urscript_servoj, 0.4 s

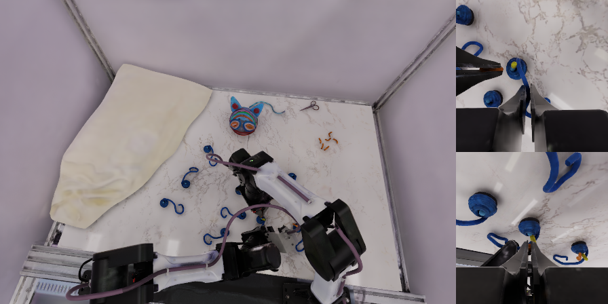R joints 35 113 83 -68 0 5, 237 -128 52, -12 -8 -99, 52 -86 1, 4. L joints -78 115 67 2 -31 2, 183 -132 38, 62 -47 -62, -77 -50 -39, 5. Camera 54 -30 864, 44 2 -90, 6 -100 1
servoj([0.6127, 1.9794, 1.4415, -1.1876, 0.0076, 0.0919]) # right
rq_move(245) # right
servoj([-1.3649, 2.0060, 1.1701, 0.0352, -0.5406, 0.0426]) # left
rq_move(240) # left

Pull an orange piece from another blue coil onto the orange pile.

servoj([0.6121, 1.9436, 1.4624, -1.2343, -0.0007, 0.0934]) # right
rq_move(255) # right
servoj([-1.3653, 1.9974, 1.1684, 0.0225, -0.5331, 0.0418]) # left
rq_move(255) # left
